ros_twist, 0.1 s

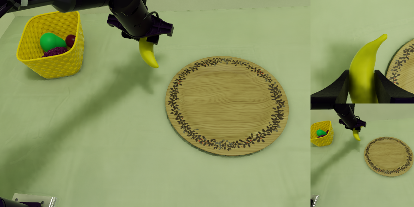R 405 -249 138, 45 -10 -89, -27 -96 -4, 35. Camera -31 -333 511, 54 12 -83, 5 -99 -11

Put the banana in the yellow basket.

twist: {linear: {x: 0.043, y: 0.136, z: 0.021}, angular: {x: 0.09, y: 0.03, z: -0.16}}
gripper: {position: 0.000}
